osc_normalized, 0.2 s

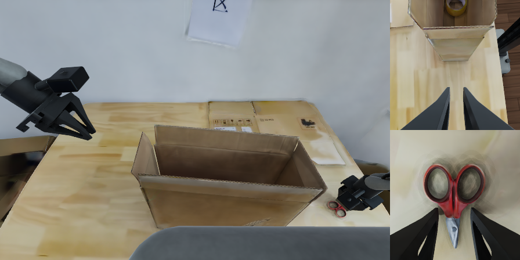R 342 -469 14, -6 11 -99, 89 45 0, 36. L 331 276 381, -5 -57 -82, -100 9 0, 14. Base. Camera 66 62 671, 69 -1 -72, 0 -100 1

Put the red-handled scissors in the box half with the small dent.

[0.002, -0.007, -0.014, 0.005, 0.013, 0.016, 0.21, 0.000, 0.000, 0.000, 0.000, 0.000, 0.000, 0.67, 0.000, 0.000, 0.000]
